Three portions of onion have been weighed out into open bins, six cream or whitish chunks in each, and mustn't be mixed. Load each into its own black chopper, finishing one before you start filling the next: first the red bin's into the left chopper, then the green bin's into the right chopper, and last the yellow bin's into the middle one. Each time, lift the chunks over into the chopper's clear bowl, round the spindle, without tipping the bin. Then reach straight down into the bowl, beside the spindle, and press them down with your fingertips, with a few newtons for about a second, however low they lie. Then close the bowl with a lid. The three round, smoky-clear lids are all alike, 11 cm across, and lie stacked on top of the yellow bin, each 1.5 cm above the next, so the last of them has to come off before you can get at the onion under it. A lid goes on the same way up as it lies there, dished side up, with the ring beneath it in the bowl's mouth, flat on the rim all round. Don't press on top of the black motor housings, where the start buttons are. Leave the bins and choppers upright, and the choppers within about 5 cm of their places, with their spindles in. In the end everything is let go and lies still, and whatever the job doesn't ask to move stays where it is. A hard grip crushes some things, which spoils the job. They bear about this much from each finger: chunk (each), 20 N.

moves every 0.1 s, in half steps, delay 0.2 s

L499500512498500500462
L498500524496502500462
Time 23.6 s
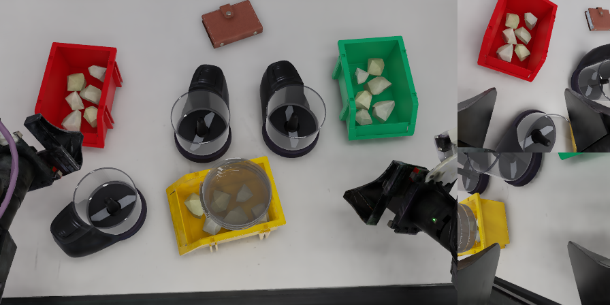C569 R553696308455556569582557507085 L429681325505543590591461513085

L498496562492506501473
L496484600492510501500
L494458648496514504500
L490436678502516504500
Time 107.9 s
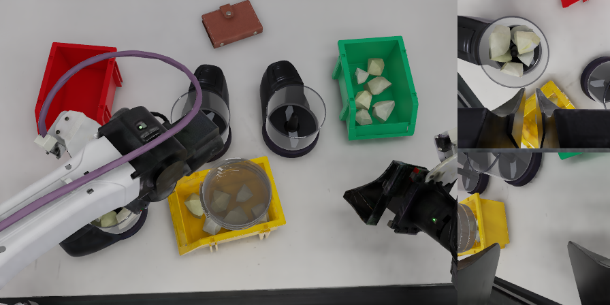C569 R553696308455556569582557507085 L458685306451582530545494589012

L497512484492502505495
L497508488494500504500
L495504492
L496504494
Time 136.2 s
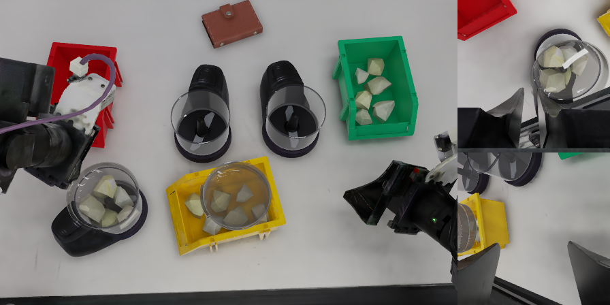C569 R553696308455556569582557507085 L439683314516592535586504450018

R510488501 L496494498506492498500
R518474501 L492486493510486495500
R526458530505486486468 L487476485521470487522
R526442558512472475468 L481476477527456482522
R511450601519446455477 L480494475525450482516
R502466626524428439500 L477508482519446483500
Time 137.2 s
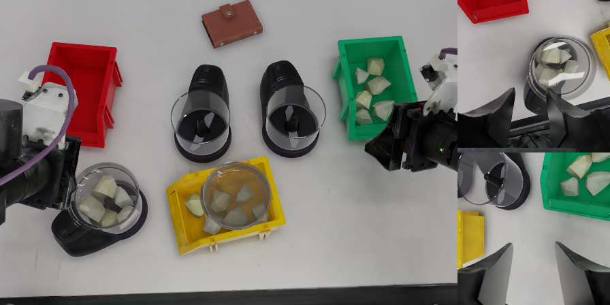C569 R559689331454565560589531535054 L437677308513583555597501475040

R495472638544400437500 L491516509502488498500
R494484626538400438500 L491518509500492500500
R490506594525414450500 L491520509500494500500
R488522567515426459500 L491520509
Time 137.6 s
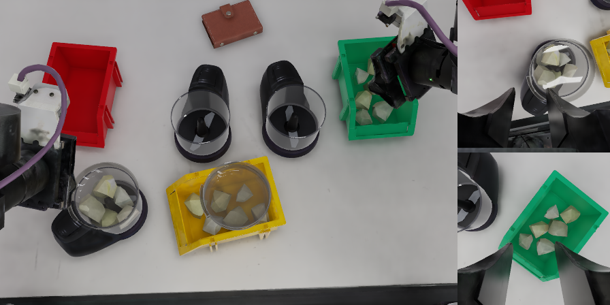C569 R560684359451568554568492573054 L436677308512581557598499481040

R487536521500448476500 L493516508
R486540497491466487500 L496508506
R485526483490480495500 L500504506
R483508483494486500500 L500504502
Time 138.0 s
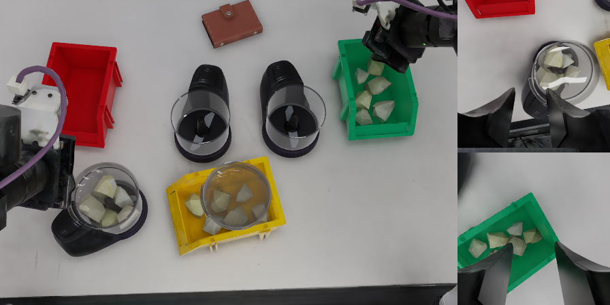C569 R560687373450574545540473588054 L436678308511581557599499483040

R483496487496490504500 L500504500
R483494489496492504500
R483494489496494504500
R483494489496494506500
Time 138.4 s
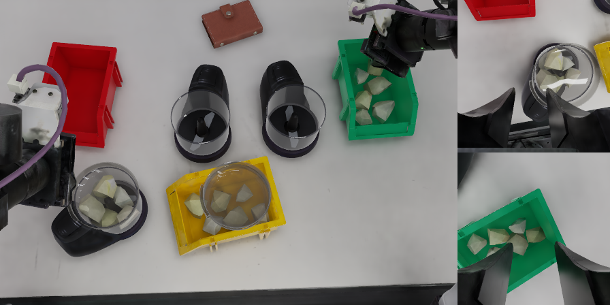C569 R560690372450576541535474590054 L436679309511581557599499483040

R485496491496494504500
R488498493498496504500
R494500496
R498504498
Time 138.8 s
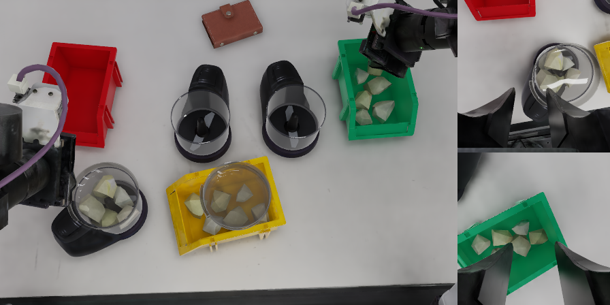C569 R559689371448576539533475591054 L436679309511581557599499483040

R500504498
R502504498
R502506498
R502506498
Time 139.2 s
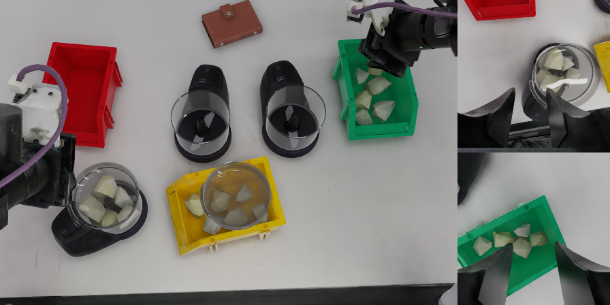C569 R558688371447576539533476591054 L435679309511581557599499483040

R502504498
R502504498
R502504498
R502504498
R500516498496500500490
R500528498494500500490
R498556502488500499493
R498582502482500499500
R498592504480500499500
R498586506482500499500
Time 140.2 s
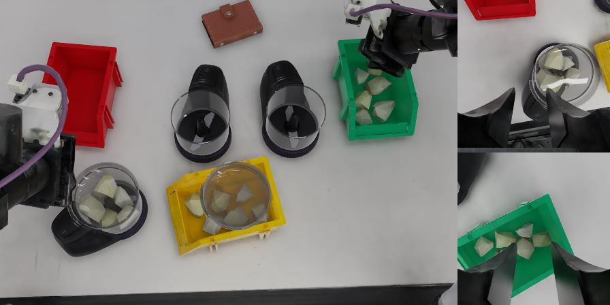C569 R558692370447577536533479592044 L435679309511581557599499483040

R497558508490500499500
R497532512496500500500
R497508514
R497496516
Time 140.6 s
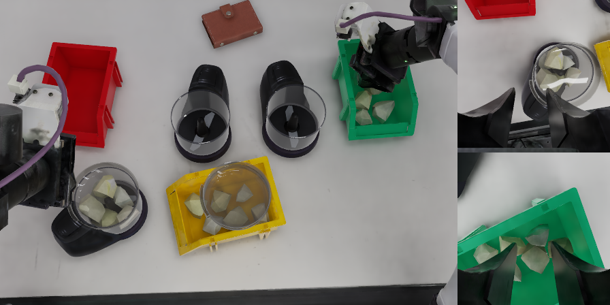C569 R558707369448581526532491594044 L435679309510582557599499483040

R497492516
R497492516
R497492516
R497492516
R497492514
R497492512
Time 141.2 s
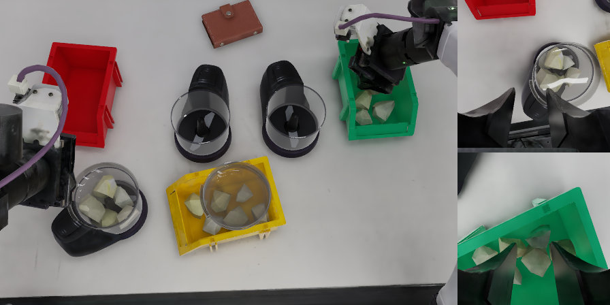C569 R558708369448581526532491594044 L435679309510582557599499483040

R499492510
R500494506
hold
hold
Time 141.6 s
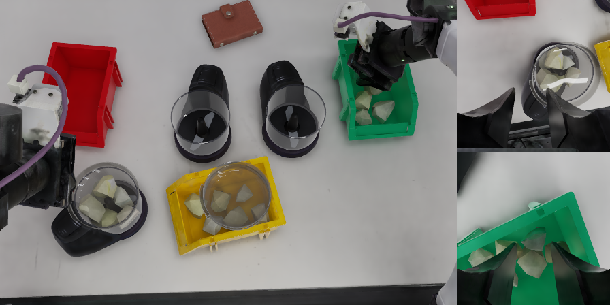C569 R558707371448581527532489594044 L435679309510582557599499483040

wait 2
R502508500
R500514500496500500500
R500522502494502500500
R500524502494502500500
R502524500494502500500
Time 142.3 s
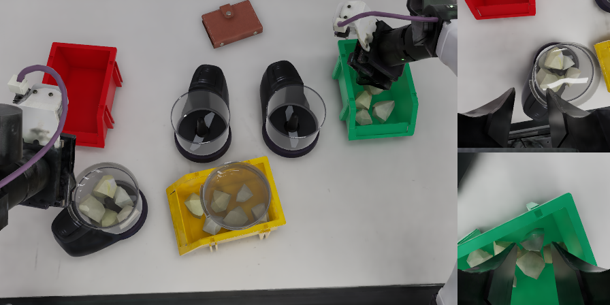C569 R557708371448581527532489594044 L435679309510582557599499483040

R502522500494502500500
R502520502
R504518502496502500500
R504512500
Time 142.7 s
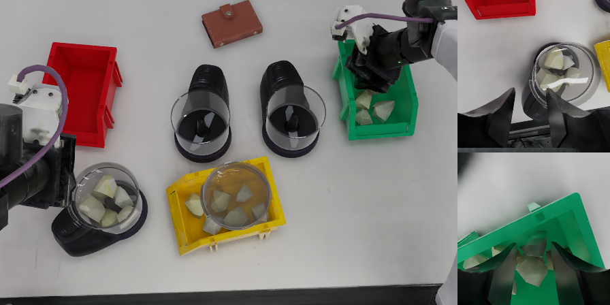C569 R557712371448582524532492594044 L435679309510582557599499483040

R502504500
hold
R504498502
R504498502500502500495
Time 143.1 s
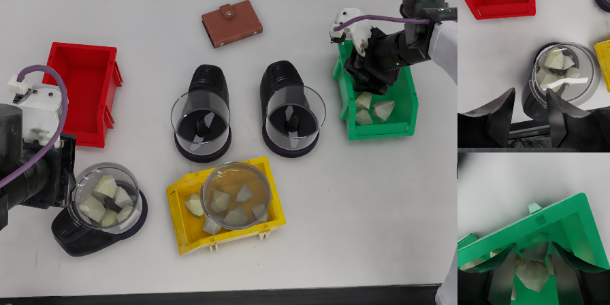C569 R557714371448582523532494594044 L435679309510582557599499483040

R504498502500502500495
R502498500500502500492
R502500500498502500492
R504500500498500500492
R504500500500500500492
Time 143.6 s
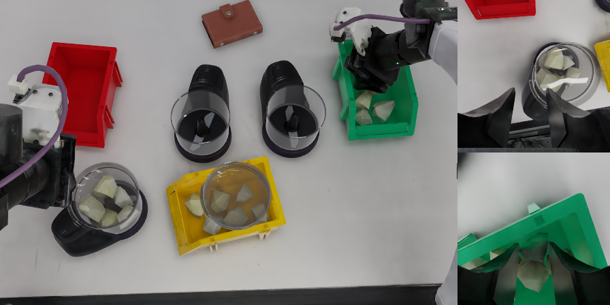C569 R557714371448582524532494594036 L435679309510582557599499483040

R502502496498500500492
R502504494498500500492
R502504494498500500495
R502504494498500500495
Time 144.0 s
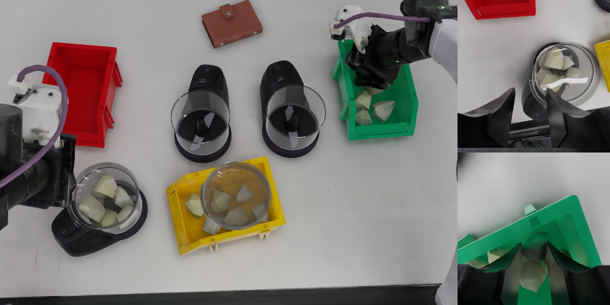C569 R557714372448582524533493594031 L435679309510582557599499483040

R502504494498500500506
R500504494
R501504492
R500504494
R500504494
R500502494
R498502494
R500502496
hold
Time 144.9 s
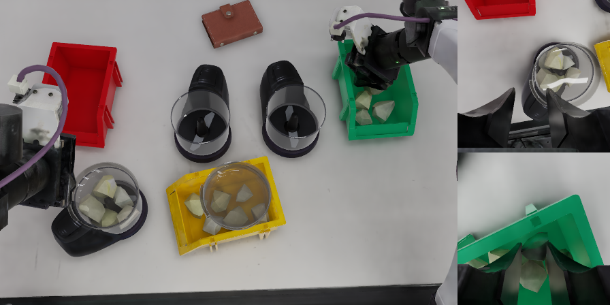C569 R557714372448582524533493594031 L435679309510582557599499483040

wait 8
R498486498502500500500
R496472500504500500500
R496440498510500501500
R496410500518500501500
R498362502526500500500
R497318512534500500500
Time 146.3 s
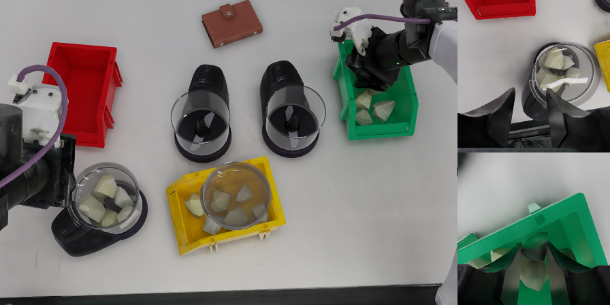C569 R558713370448582523533494594031 L435679309510582557599499483040

R464302494540494505500
R434302474542488507500
R389342445542480509500
R359386421539474513500
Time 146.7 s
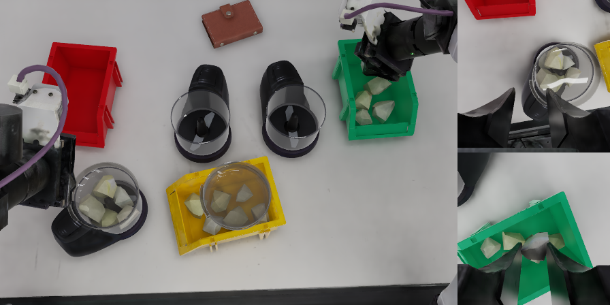C569 R556694368447579532532484593031 L435679309510582557599499483040

R349448418529472514500
R352480436527474516500
R374488466525482516500
R391488479525486516500
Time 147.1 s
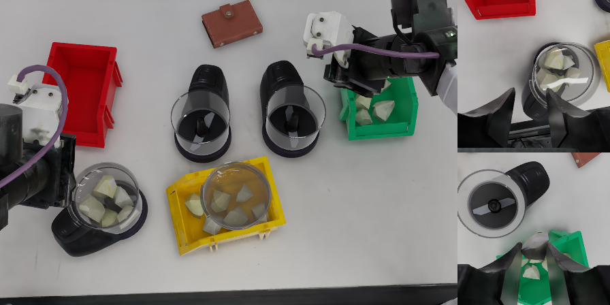C569 R536681351439573531517474595031 L435679309510582557599499483040

R429478505523494514500
R456474525521502511500
R477466539519506509500
R486464537518506507500
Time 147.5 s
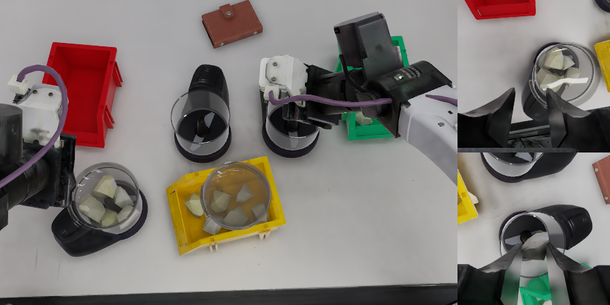C569 R521687342434571524508474596031 L435679309510582557599499483040

R490468533516504507500
R490468531516504505500
R490468531516504505500
R490468531516504505500
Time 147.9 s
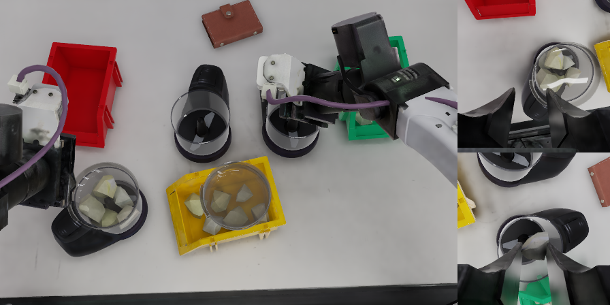C569 R521687343433569526509473596031 L435679309510582557599499483040

R490470529514504505500
R492472524512502505500
R493476518510502505500
R495482512508500503500
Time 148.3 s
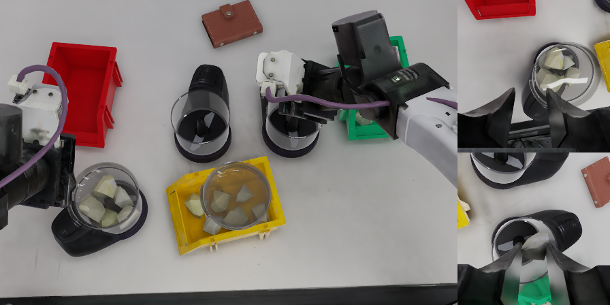C569 R520685345432568529510470595031 L435679309510581557599499483040

R498490506
R498494500
R498496498
hold
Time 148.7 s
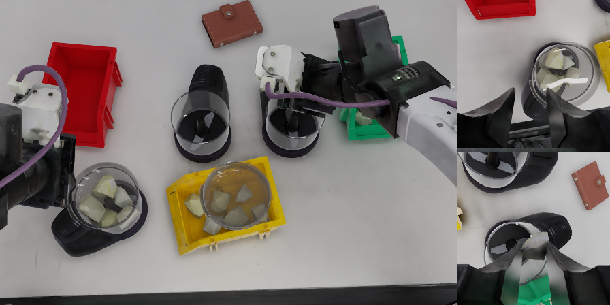C569 R519683347432566532511467594031 L435679309510581557599499483040

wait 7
R500512500496500498500
R500526500492500497500
R500542500488500495500
R498556500484500493500
R498568502482500493500
R498574502481500491500
R498574500481500491500
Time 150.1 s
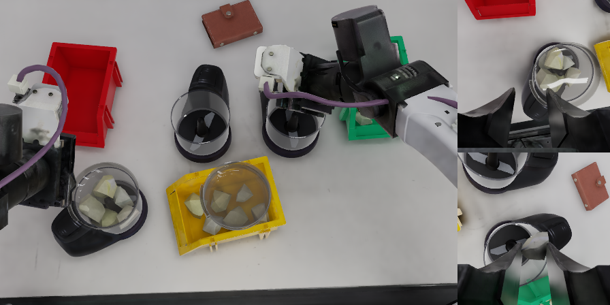C569 R519684347432566531511467594031 L435679309510581557599499483040

R498570500482500493500
R498566500482500493500
R498566500482500493500
R498574500480500493500
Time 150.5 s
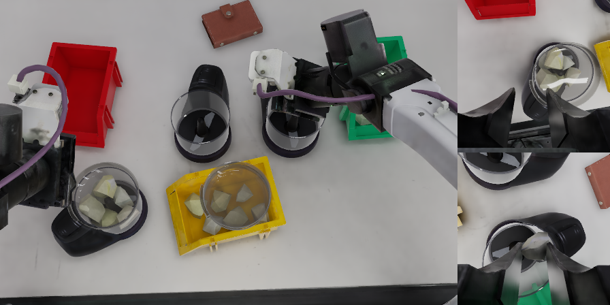C569 R519691348434570527510473596031 L435679309510581557599499483040

R500584498479500491500
R502594496479500491500
R506602494477502488500
R508602495479502487500
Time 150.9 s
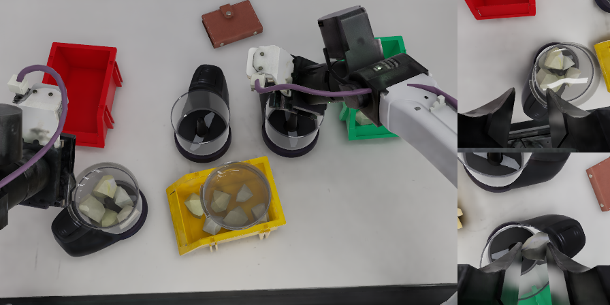C569 R517691348433570525510474596031 L435679309510581557599499483040

R510602495479502487500
R513598491479502487514
R515582483481502487509
R515574483483502489506
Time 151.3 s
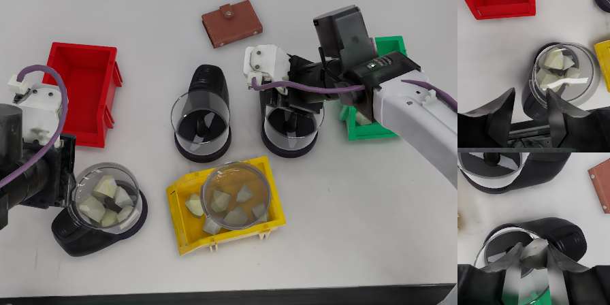C569 R516694350433570524509476597031 L435679309510581557599499483040

R515572489485502489500
R515572487485502489500
R515572485485502489500
R515572487485502489500
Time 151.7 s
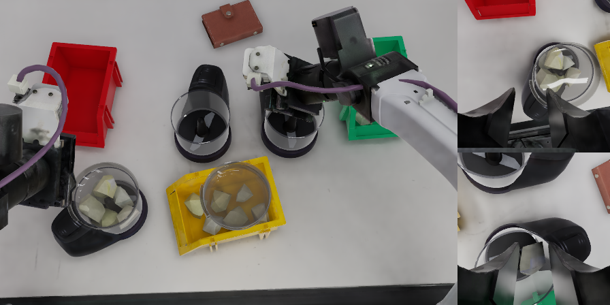C569 R516695350433571523509477597038 L435679309510581557599499483040

R515572487485502489500
R515572485485502489500
R515572485483502489500
R515572487485502489500
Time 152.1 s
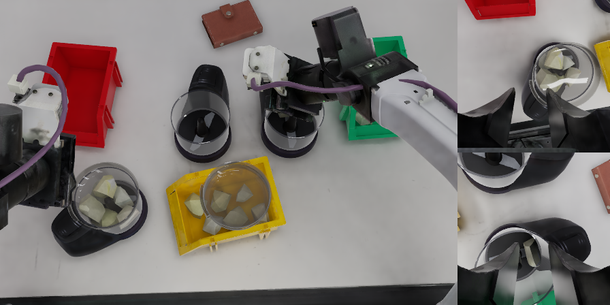C569 R516695350433571523509477597038 L435679309510581557599499483040

R515572487485502489500
R515572485485502489500
R515572485483502489500
R515572487485502489500
R515572487485502489500
R515572487485502489500
R515572485485502489500
R515572485483502489500
R515572487485502489500
R500500500500500500500
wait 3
R500486500504500502500 L500502500
R502468500508500503500 L500504500
R510422503514506505500 L500504500
R518378505518512507500
R551390523514546507509 L500504500
R583422542506578506509 L500504500
R615474554495604508507 L500504500
R632512563489620509500
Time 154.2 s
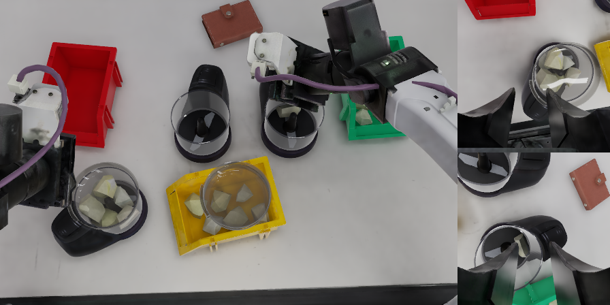C569 R519682351434567535518469593043 L435679309510581557599499483040

R640526565491626515500 L500504500
R638514567501628522500
R636502567512626531500 L500504500
R636494567522626535500 L498504498
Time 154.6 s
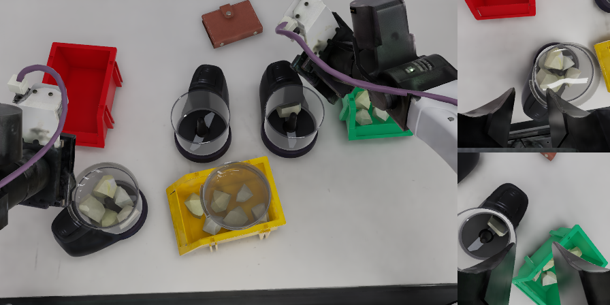C569 R536682359459568560563473573047 L435679309511581557599499483040

R634490567530624538500 L498504498
R630488565536620538500 L498506498
R603520557524594528500 L498506498
R577562547509568517500 L498506496
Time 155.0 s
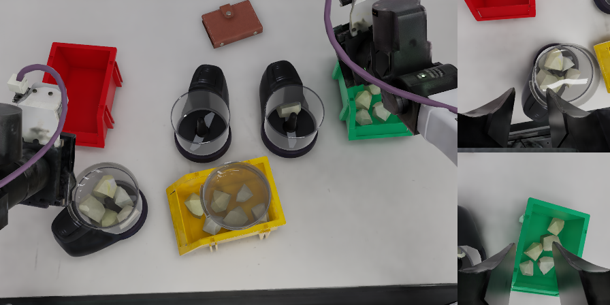C569 R554684367492561579595480526047 L436679309511581557599499483040

R550580531495542508500 L498506496
R533574520492526503500 L498504498
R523532514498516502500
R519502513506512502500
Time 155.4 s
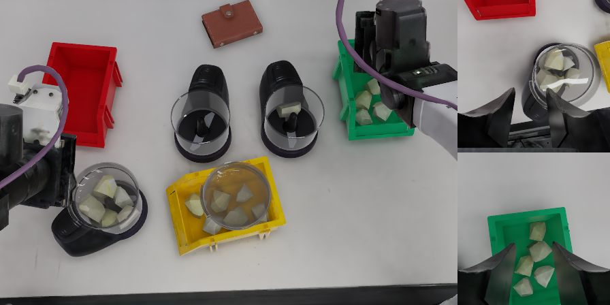C569 R563692372512559580599486495047 L435679309511581557599499483040

R519490515508510501500
R517492513508510501500
R517492513506508500500
R517494511506508500500
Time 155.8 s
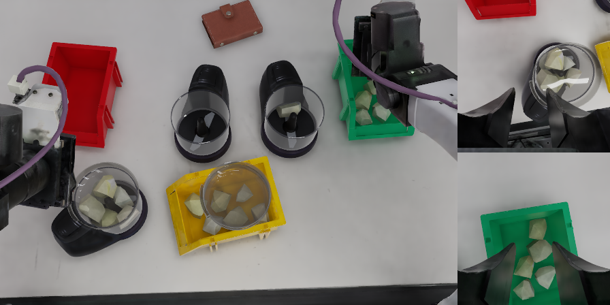C569 R564695372514560578599486493047 L435679309510581557599499483040

R515496511504506500500
R509496509504506500500
R504500504
hold
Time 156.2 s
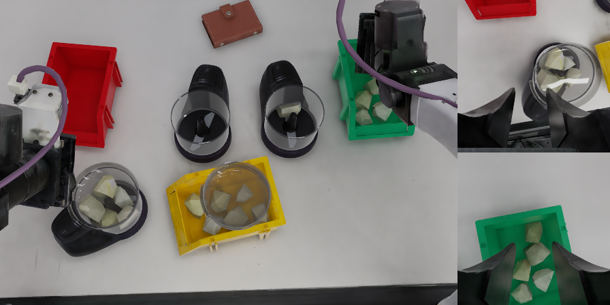C569 R566694373516559579599487489047 L435679309510581557599499483040

hold
hold
hold
R498514502496498500495
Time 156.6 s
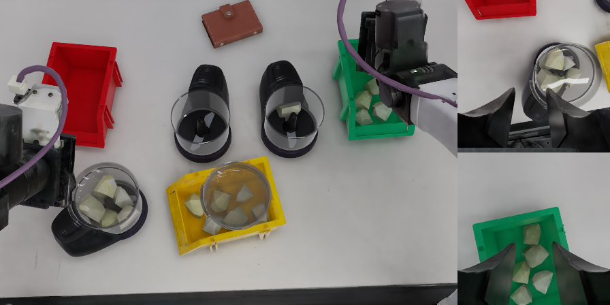C569 R567694374518558580598487488047 L435679309510581557599499483040

R500528504492498499495
R503554510486500497493
R505574510482500497500
R507568509484500497500
R508554503486500497500
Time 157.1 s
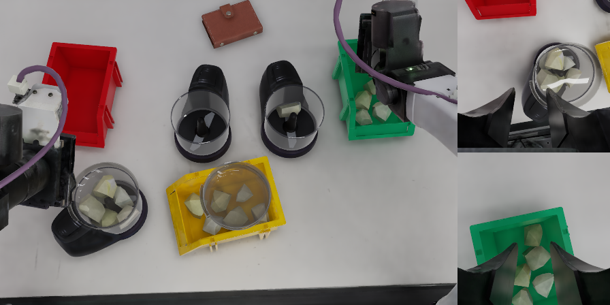C569 R566699375518560578598486488041 L435679309510581557599499483040

R506522500494500500500
hold
R502494502
R502494500
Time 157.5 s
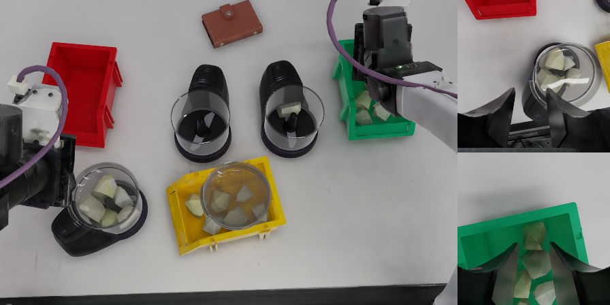C569 R567708376520565573598483488040 L435679309510581557599499483040

R502494500
R500496500
hold
R498496500
R498496500
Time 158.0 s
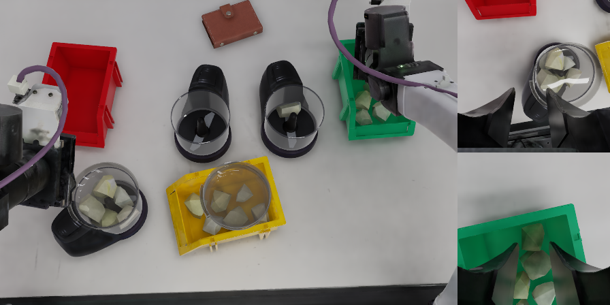C569 R568707376520565573598483488040 L435679309510581557599499483040

R498498498
hold
hold
hold
hold
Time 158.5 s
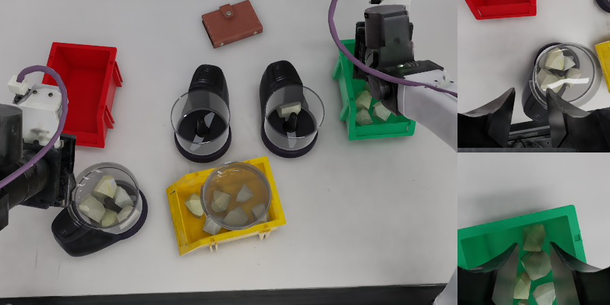C569 R567707376519565573598484488040 L435679309510581557599499483040

R502504500
R504510504496500500500
R504518506
R505526508494502498500
R506538506492502497500
R506550504490502497500
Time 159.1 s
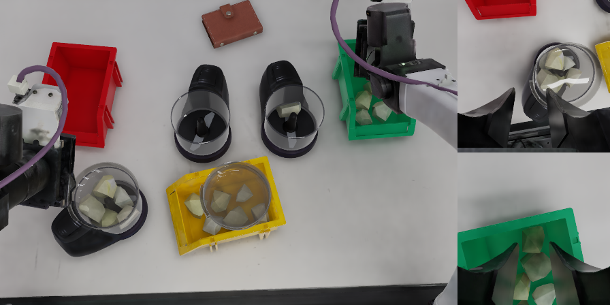C569 R568706377519565574598485488040 L435679309510581557599499483040

R508552503488502497500
R508550503490502497500
R508542505490502497500
R506542502492502497500
